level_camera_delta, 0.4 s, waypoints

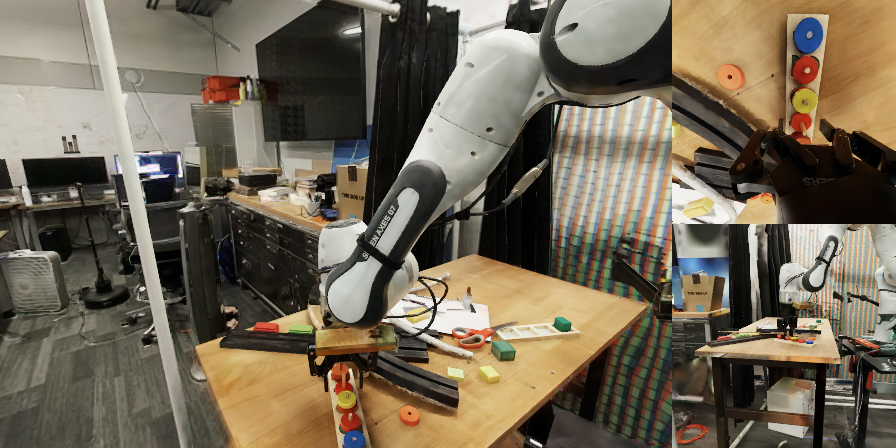R 6 482 567, 0 100 0, -99 0 -12, 62. Camera 508, 0 24 97, 100 2 0

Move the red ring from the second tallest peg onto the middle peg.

R500500498500500500499
